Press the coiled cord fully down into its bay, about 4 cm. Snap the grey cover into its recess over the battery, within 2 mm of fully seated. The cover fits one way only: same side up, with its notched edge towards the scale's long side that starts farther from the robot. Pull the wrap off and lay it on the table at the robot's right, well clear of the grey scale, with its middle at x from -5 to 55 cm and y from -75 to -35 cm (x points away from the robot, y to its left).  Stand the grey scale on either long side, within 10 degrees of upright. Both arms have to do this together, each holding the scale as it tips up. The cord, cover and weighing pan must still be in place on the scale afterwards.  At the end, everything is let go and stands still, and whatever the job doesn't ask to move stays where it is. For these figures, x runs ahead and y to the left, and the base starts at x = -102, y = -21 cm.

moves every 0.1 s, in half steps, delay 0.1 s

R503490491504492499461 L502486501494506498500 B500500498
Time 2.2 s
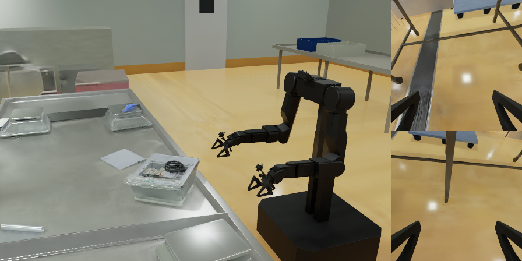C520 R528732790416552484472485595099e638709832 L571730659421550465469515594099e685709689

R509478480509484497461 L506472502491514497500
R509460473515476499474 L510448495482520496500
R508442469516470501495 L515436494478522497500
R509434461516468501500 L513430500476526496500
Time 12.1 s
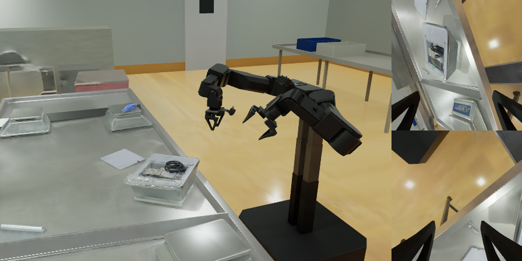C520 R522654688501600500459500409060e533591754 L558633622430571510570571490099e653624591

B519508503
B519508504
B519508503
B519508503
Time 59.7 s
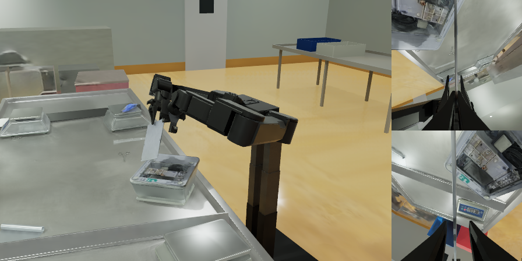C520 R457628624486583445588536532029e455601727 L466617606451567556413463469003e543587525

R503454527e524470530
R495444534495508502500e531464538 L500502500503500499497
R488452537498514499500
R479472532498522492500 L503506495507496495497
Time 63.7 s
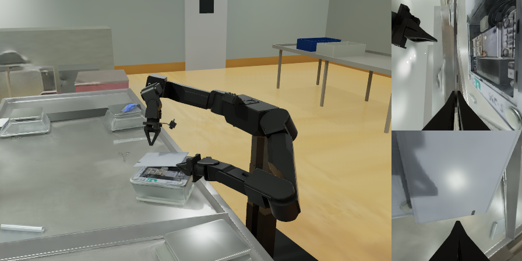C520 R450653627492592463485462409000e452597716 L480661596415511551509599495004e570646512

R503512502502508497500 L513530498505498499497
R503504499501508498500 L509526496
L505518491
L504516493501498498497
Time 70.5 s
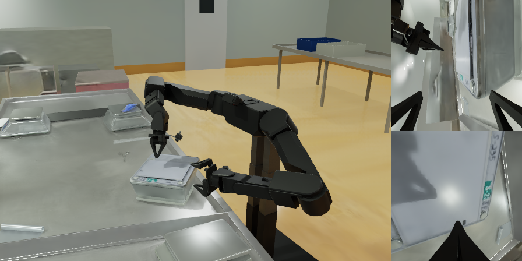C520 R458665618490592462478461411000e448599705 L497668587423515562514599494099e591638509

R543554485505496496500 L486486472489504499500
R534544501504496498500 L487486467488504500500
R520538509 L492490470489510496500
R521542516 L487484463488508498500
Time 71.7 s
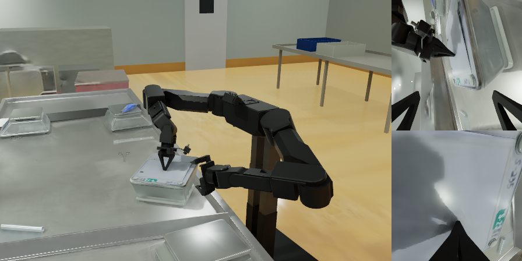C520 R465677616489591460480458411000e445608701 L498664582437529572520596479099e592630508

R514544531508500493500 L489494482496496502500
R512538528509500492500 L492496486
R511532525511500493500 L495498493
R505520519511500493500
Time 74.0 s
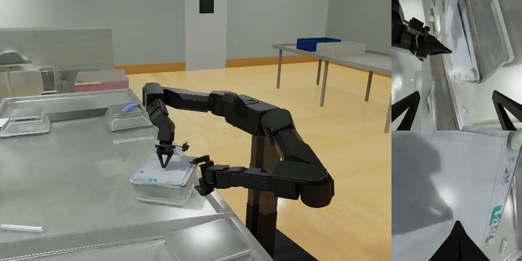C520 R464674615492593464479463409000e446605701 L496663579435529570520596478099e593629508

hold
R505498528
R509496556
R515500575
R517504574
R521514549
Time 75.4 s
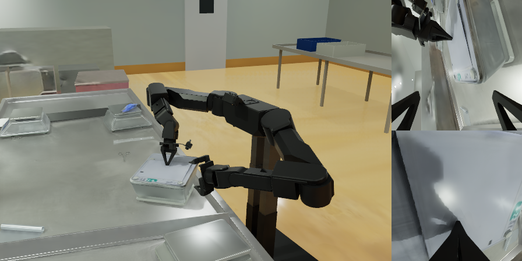C520 R467677628489591461480459411000e448609714 L496663579436529571520596478099e592629508

R523540532506500494500e502532517
R522530526506498494500
R518526524508498493500
R512510516508498493500
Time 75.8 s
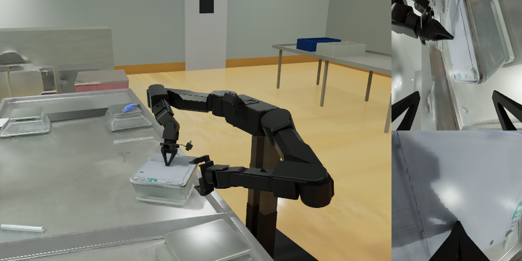C520 R467678628489591460479458412000e448610714 L496663579435529571520596478099e592629508

R506492506508498493500
R496480495505498496500
R483468481
R485480489
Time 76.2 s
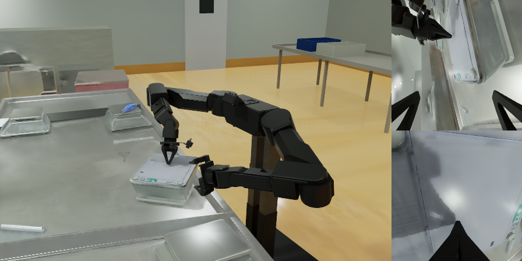C520 R468675628493593464479463409000e448608714 L496663579435529571520596478099e592629508

R491492495
hold
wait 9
R496492507492500502500 L491502499498506499500
R490482513484500504500 L481504496498512499500
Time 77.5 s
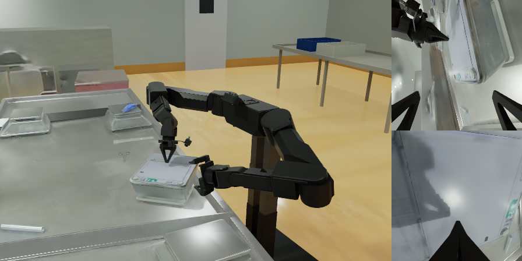C520 R466673627492592462480461410000e449607716 L497664579437530572520595478099e591629508

R492472534475502507500 L463504493496518500500
R503476550472500505500 L457508494494522499500
R515480566470498504540 L450506490494522499500
R517482574469498505540 L452510487492522498500
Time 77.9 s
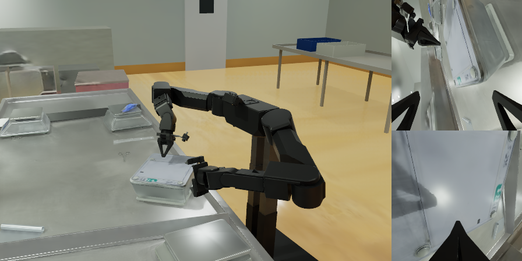C520 R462667634486582444482442420008e457610732 L491664578449533580517594472099e584630508

R522492559480500502540 L465508489494514499500
R524496558483500502540 L469510494497512498500
R527494557477494503540 L472514496495518497500
R524500576483502502540 L465514496495516497500
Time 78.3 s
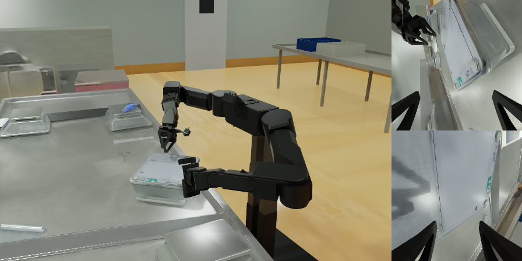C520 R463664645484570430485428432073e472612751 L485664576460536584514593466099e575630508

R521506576480502503528 L461512492495518497500
R519508571475498504514 L460514493493524496500
R517522563489504496500 L466512495495512497500
R507532548490502497500 L465512494495512497500
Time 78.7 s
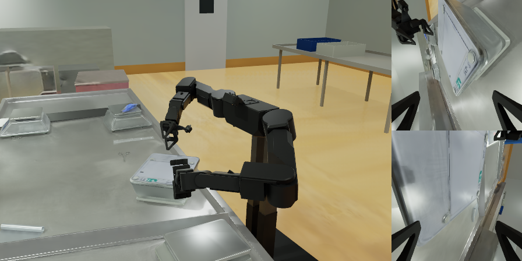C520 R463664660479559422486419443099e491610765 L478665575471540587511592462099e565630510

R500530532480496503500 L466516495493524496500
R479558553484506496500 L447518500492526498500
R461568552486508497500 L442520504492522498500
R458568541488506498500 L442526513493522496500
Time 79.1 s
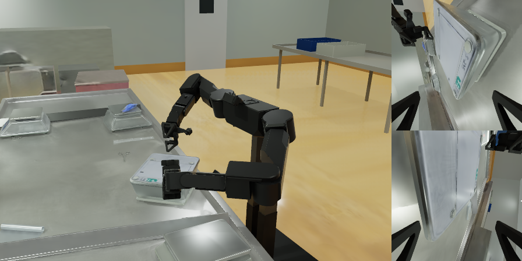C520 R462668664480542412493409458099e496609768 L471666574487544589504590456099e552630514

R463568537489504499500 L443530520493522496500
R472558525491500500500 L439532530492522498500
R479554520495500497500 L444532530492520498500
R487536515 L459524523495512497500
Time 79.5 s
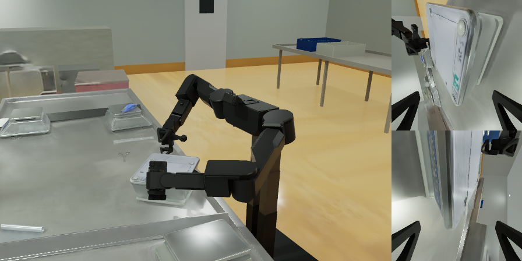C520 R455676669478533408493406467099e492610766 L461670579503547588497588453099e537631521

R496524507 L468522516497510498500
R503512502 L473520512496512500500
R505508498 L470522520496510500500e449486538
R505510498 L476518523497510498500e453480535
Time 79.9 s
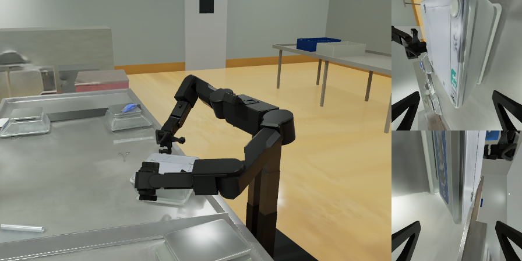C520 R454678670477534409493406467099e490611765 L455673582509549587493587452099e528631527

R505510498 L488514509495506497500
R505510498 L489512507
R505506498 L492514509498504499500
R503504499 L488514516498508499500e469488526
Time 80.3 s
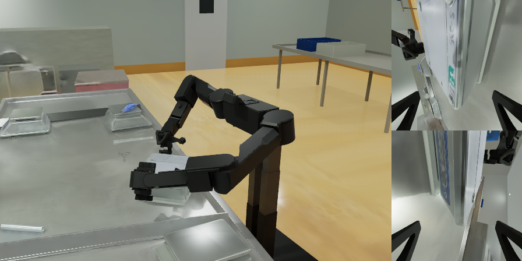C520 R455679670478535409492406466099e490611765 L453674583511550586492586450099e523629531

L488514521498508496500e466486531
L488514514495508497500
L490510510
L494512506
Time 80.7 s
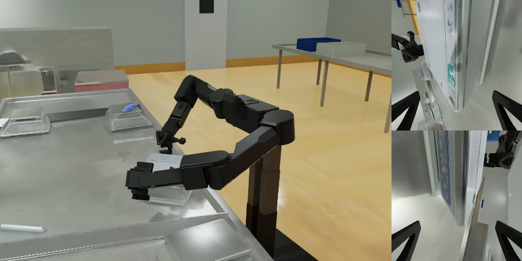C520 R455679670478535409492406466099e489611765 L450675585514551585490586450099e519627534

L501510507e490494510
L502510508e491494508
L501508507
L500504509
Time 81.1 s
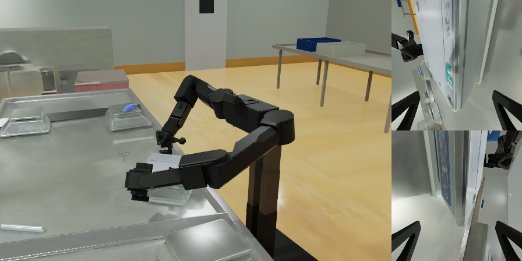C520 R455680670478535409492406466099e489611765 L450676585515551585490586450099e518627535

L501504507
L502504504
L502504501
hold
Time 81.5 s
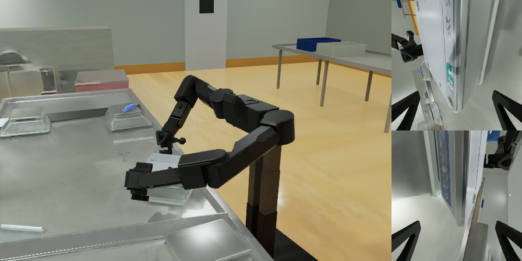C520 R455680670478535409492406466099e489611765 L450676586515551585490586450099e517627536

hold
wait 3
R499504490 L505506512
R497508477 L509514521
R496510466 L518520533
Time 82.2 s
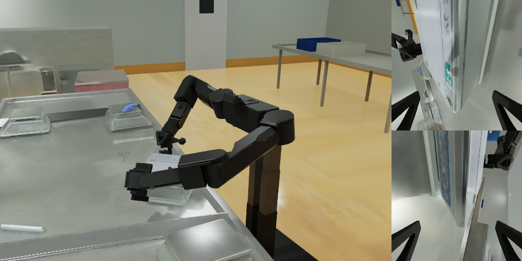C520 R454680668478534409492406466099e487612763 L450677587514551585490586450099e517627536

R496512463 L521526540e496498502
R495512465 L521530540e494498506
R493512468 L521526535
R493508480 L513510530
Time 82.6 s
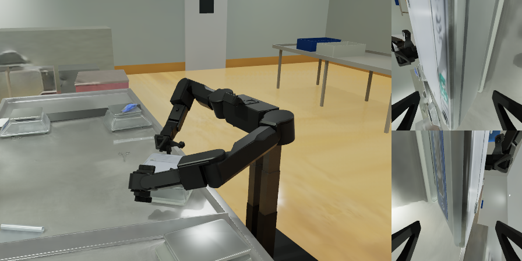C520 R454682661479534408492406467099e481615760 L452682593514551585491586449099e516627537

R494508485 L513510526
R493506487 L511512522
R494508485 L512514523
R495506488 L512516523e493496508
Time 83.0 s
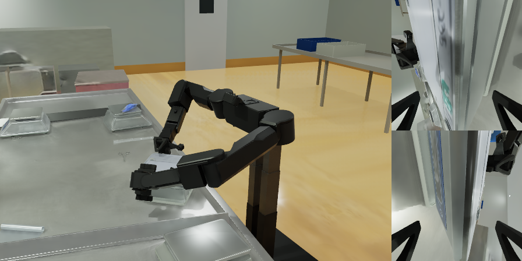C520 R453683657479534408493406467099e478617758 L452682596513551585490586450099e516627538

R494506490 L513518521e493496508
R494506490 L512512519
R493506487 L506502517
R494504494 L506502515
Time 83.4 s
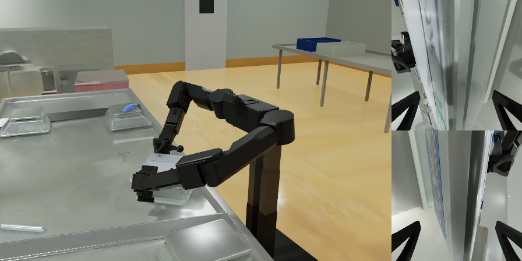C520 R453684655479534408493406466099e476618756 L453685599514551585491586450099e515627539

R496502500 L507502511
R495500504 L507502508
R496500502 L506500506
R495500502 L506500506
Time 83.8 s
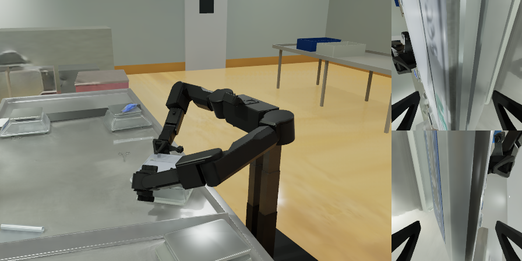C520 R453685654480534408493406466099e475618755 L453685599514551585490586450099e514627539

R495500502500502500460 L506502506498502499460
R496500502500500500460 L504500505498500499460
R496500502500500500460 L503500502500500500471
R497498501500500500470 L503494502502502501483
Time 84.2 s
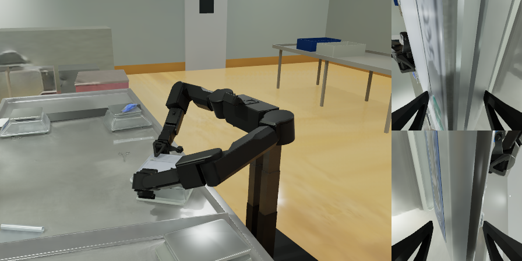C520 R452685655479535409493406466049e475618755 L454686600514552584491585449074e514627539

R497498501500500500486 L502496504502502501483
R499500502500500500490 L503498502500502500483
R499500502500500500490 L503498502
R499500502500500500490 L503498502
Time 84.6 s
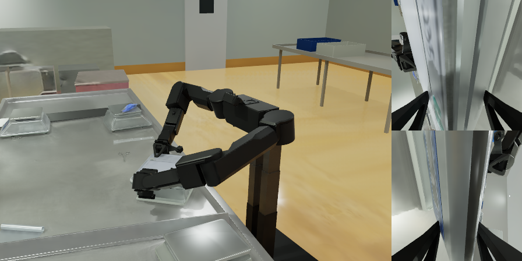C520 R452685655479534408493406467046e475618755 L454686600515552584491585449074e514627539

L503498502
L503498502
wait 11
R493474487494498506490 L498486512502502504490
R487448474489496512490 L493474524505504507490
R489452475490498510490 L494474522505504507490
R472430473489496519490 L480462523507502513490
R453408469490494526490 L468448523508500518490
R457412471488496525490 L468450523508500518490
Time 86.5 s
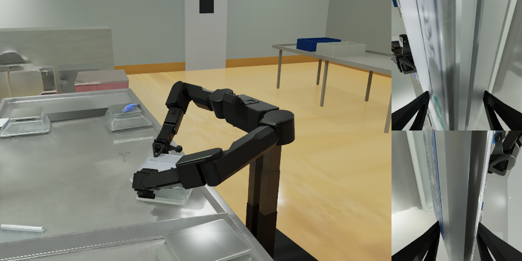C520 R449683654480536409496407464046e475617755 L453685599513553584488585449072e515626539

R448408470485496526490 L455446523510498519490
R444404466487492527490 L442442522509496521485
R427396463487492532490 L427436523509494524488
R421394457484490532490 L421436522509492524491
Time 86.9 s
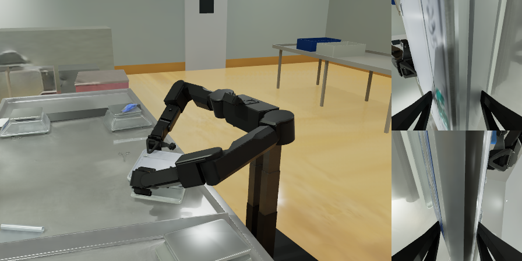C520 R439677655478536409505408462045e475616755 L448681599507552585482585450063e514626540

R424396452485488531490 L421438517509492524493
R426396449485488531490 L421440517509492524494
R500500500500500500490 L500500500500500500500
R500500500500500500490 L500500500500500500500 B500500500
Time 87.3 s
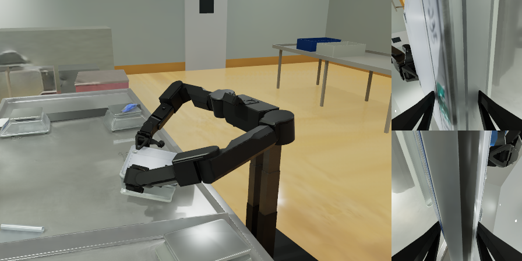C520 R427674653477535409513409461044e473616753 L440678597500552586478584450057e512626542

R517492491498492499490 L521504503
R502462476491492508493 L513508498
R501452470490494510493 L509506496
R501454470490494510493 L506506497
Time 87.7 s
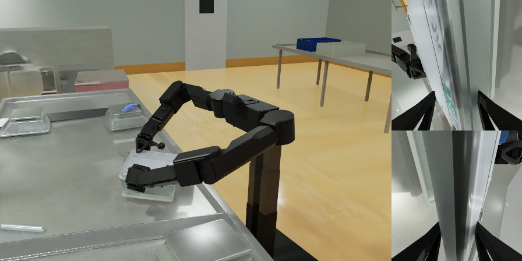C520 R429679656479540411508410458042e473616753 L444678598502551586476584451056e513626541

R501454470490494510490 L499504497
R501454470490494510490 L499504497
R501456473490494510504 L498504499
R503460474491494508500 L498504499
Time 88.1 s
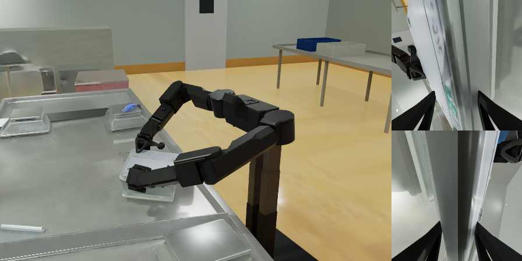C520 R429678655479539410510409459041e473616753 L444679597502551586477584451056e514626540

R503466479493496505500 L498502503
R506480485495496504500 L498500508
R509488489 L496498511
R509490489 L496498511
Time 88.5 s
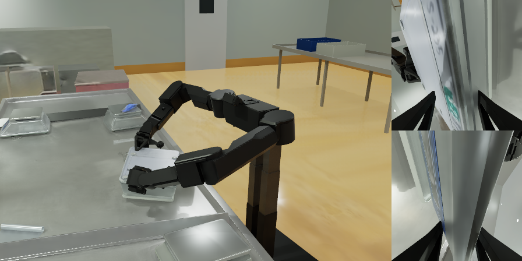C520 R428674654479536409513409461039e473616753 L444680595502552585478583449056e514626539

R508492491 L498498512
R508492491 L498498512
R500494484498492499500 L498498508502496501500
R492494474498488499500 L498498503502492501500
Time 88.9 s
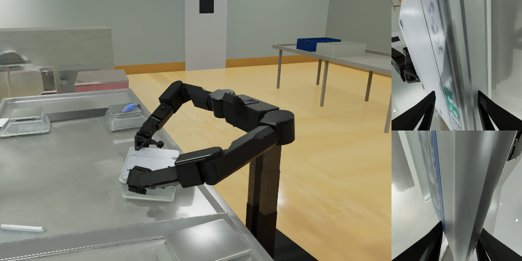C520 R428674654480536409513409461039e472616752 L444680595501552585479583449056e515626539

R479498465498484499500 L503494499502488501500
R470504464498482499500 L504490500503486502500
R466506462501482498500 L506486501503486502500
R463508463501484498500 L505482503503486504500
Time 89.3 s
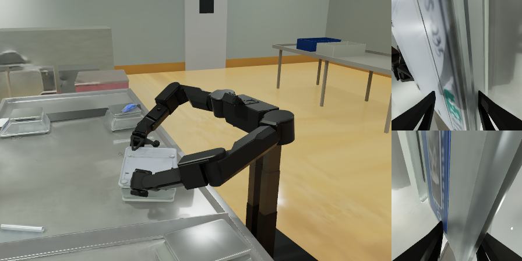C520 R424673648491535407518408464038e467618747 L445682592491553584486583446056e518625535

R464510461499484497500 L504482505503488504500
R463512463500484496500 L504480505503488504500
R464516466500484496500 L502478508502488501500
R464518466498486495500 L501476510502488501500
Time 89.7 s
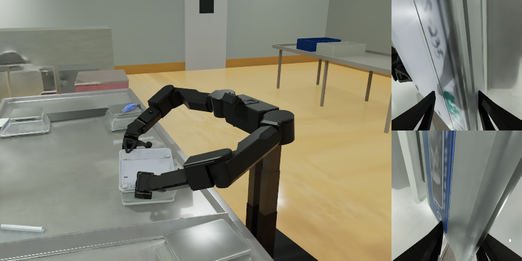C520 R418673641504534406522408468038e460620738 L446683588481555582494582444056e523623530

R466524471498490492500 L497476514503490499500
R466534479499492490500 L493476517503494499500
R471546490501496487500 L486474524501498498500
R474554497502500485500 L483476525502498497500
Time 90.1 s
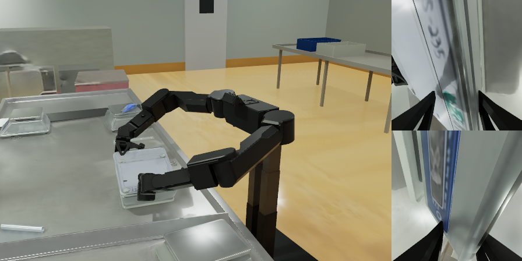C520 R413674636513530405521406474037e454623730 L447684586478557579503581442056e525622529

R483558502502500485500 L479480525500500496500
R486562504502500485500e491544476 L475484527500500496500
R491562504503500486500e492542477 L475488525
R496564502505500487500 L475490520502498501500
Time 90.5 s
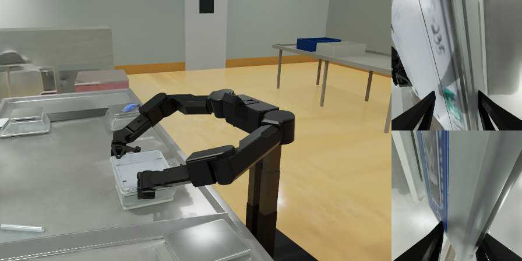C520 R409678636516526405517404476037e452627726 L447683587480559578507580441056e523620530

R503554502506500490500 L478494518
R508550502508496491540 L478494515503494502540
R511548501509494489540 L480496511506490501540
R509552505512492486540 L485502503505488498531
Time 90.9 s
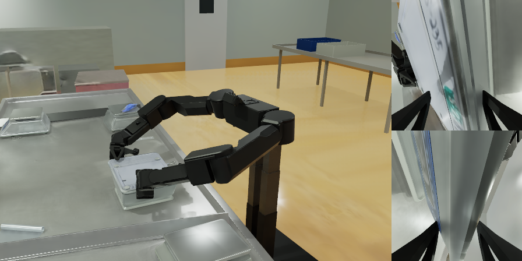C520 R408680635519526405517404477070e451630723 L444681591479557579507582443089e522620531

R507552516514492487530 L487508490506486497511
R498554524519494487519 L488508484506484497500
R488552534520498488507 L489512482508480498500
R481546538522500489500 L492512482509480496500
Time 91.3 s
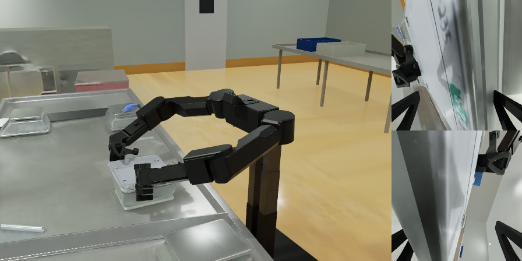C520 R412679632530526408516404478100e450630720 L443681591474555579512583446100e522620531

R483544539522498489500 L493514480510480494500
R482540536519500490500 L495514481509484496500
R482542536519502490500 L496514479507484495500
R485546535517504491500 L497514480505488496500
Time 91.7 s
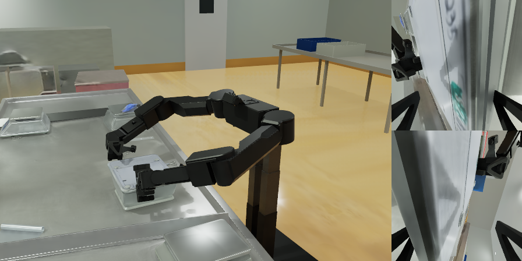C520 R411677633536530412516405474100e449628718 L442681591468551580517586451100e524621529

R485548535514508492500 L497514480504492498500
R487550534514508492500 L497516480501492498500
R487550534514508492500 L497516480501492498500
R487550534514508492500 L497516480502494497500
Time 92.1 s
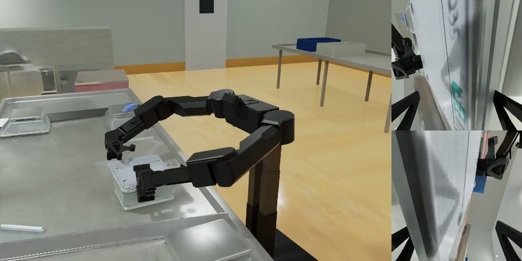C520 R411677633537530412516405474100e448628717 L442681591467551580517586452100e524622529

R487550534514508492500 L497516480502494497500
R493544528511506493500 L493514480501492498500
R498530520507504495500 L493508480498492499500
R500524516505504496500 L494502483
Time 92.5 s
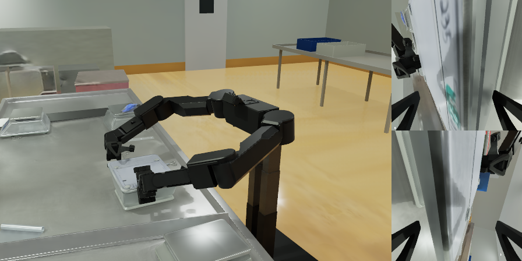C520 R409680635535533412514405471100e448628717 L443682589466551579519586453100e525623529

R502520513 L497500494
R502514508 L497498498
R499506506
R499502506
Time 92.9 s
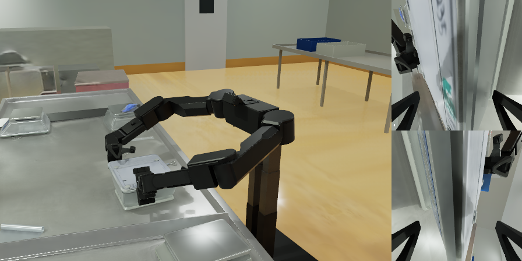C520 R410682636536533413512406469100e449629717 L442682588466551579519586453100e525623528

R497502505
R500502504
hold
hold
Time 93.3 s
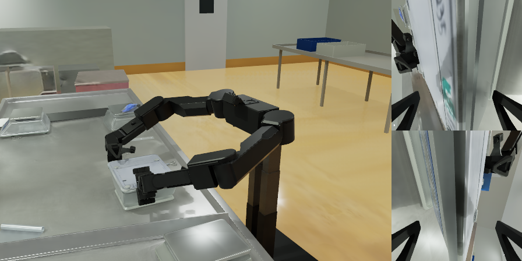C520 R409682637535533412512406469100e449629717 L442683588466551579520586453100e525623528

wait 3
R499504493500496500500 L502504505500498500500
R500506488502492501500 L502508508500496500500
R495508484502494501500 L508510514501496498500
R497506473499492502500 L512510519501496498500
R501508470499492502500 L516514521501498498500
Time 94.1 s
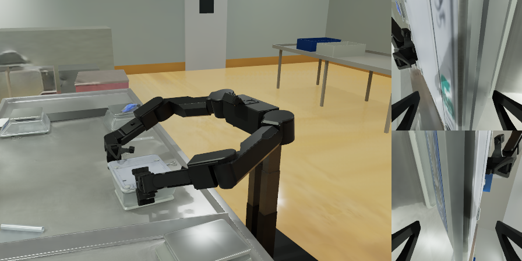C520 R409683636538534414513406469100e448630715 L441683589461551576522586453100e525623528

R497510473502494501500 L517516519503498499500
R499504481 L515516513
R499502486 L517514510
R501500489 L512508507
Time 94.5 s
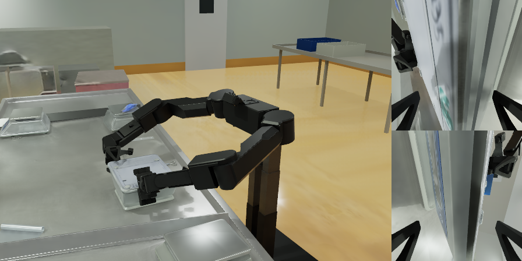C520 R408685634539535415514406468100e447631712 L442684590460551576522586454100e526624528

R501500489500498500460 L510506506501500498460
R501500489499498502460 L510506506501500498460
R501500489499498502460 L510506506501502498470
R501500489500498500470 L508498514503504499486
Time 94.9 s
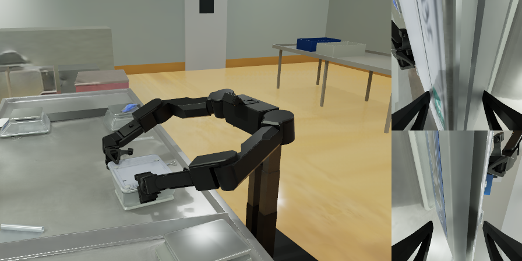C520 R408685634539534415514406469050e447631712 L442686589459552575524585454070e526625528

R501500494500498500486 L507498513503504499487
R500502496500498500493 L507498513503504499487
R500502496500498500493 L505498512
R500502496500500500493 L505500512
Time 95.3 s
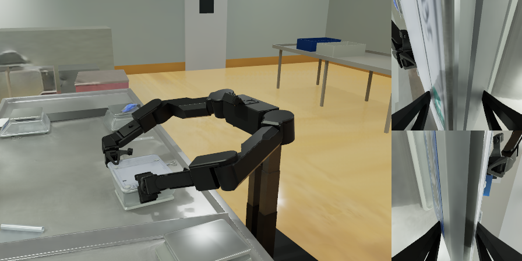C520 R408684633540534415515406469043e447631711 L442686589459552575524586454070e526625527

L504500509
L504500509
L504500509
L502500508
L502500508
L502500508
L502500508
L502500508
L502500508
L502500508
L502500508
L502500508
L502500508
R499474490495498504490 L499486513500502504490
R496444482490498510490 L497472517500502509490
R493426475486498513490 L495464520499504511490
